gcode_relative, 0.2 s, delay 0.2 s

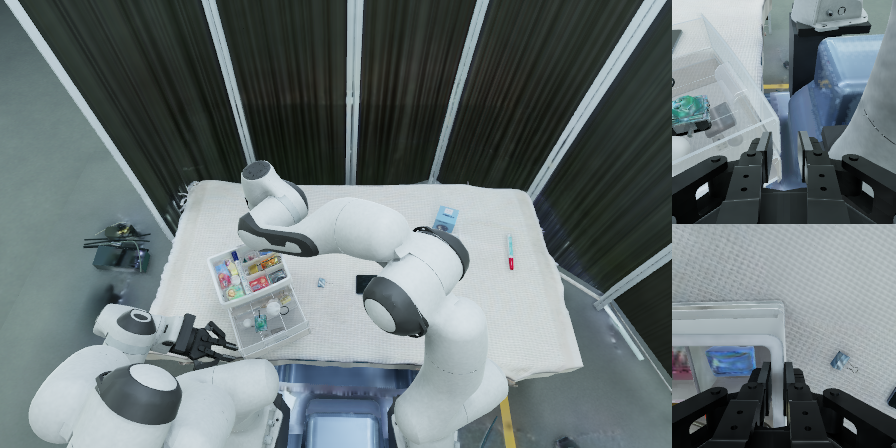R 450 195 241, 0 0 -100, 40 -91 0, 8. L 134 297 175, -7 -82 -57, -100 8 1, 20. Camera -161 -24 1243, 56 3 -83, 3 -100 -2

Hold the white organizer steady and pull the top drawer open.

T1 G91 G1 X0.0 Y0.0 Z0.0 A0.0 B0.0 C0.0 S0.0
T2 G91 G1 X0.4 Y-0.3 Z-0.2
